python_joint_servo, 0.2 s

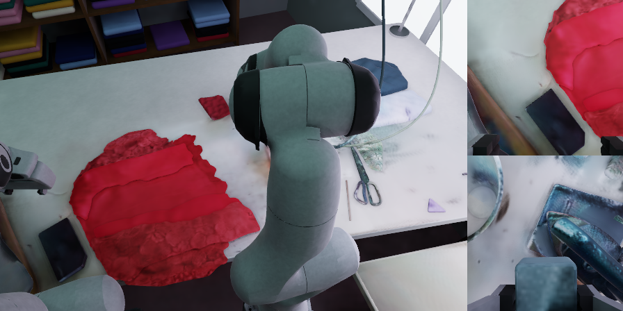R joints 3 15 -18 -126 7 139 77, 532 -379 188, -1 0 -100, -79 -61 0, 44. L joints 7 -15 16 -153 6 138 76, 373 383 235, -1 0 -100, -22 -97 0, 78. Camera -150 -72 979, 56 -13 -82, -22 -97 0
right.servo_j([0.046, 0.254, -0.319, -2.200, 0.128, 2.432, 1.339])
right.gripper.move(0.044)
left.servo_j([0.129, -0.266, 0.272, -2.670, 0.110, 2.409, 1.319])
left.gripper.move(0.078)

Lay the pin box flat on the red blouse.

right.servo_j([0.083, 0.187, -0.293, -2.293, 0.083, 2.466, 1.301])
right.gripper.move(0.033)
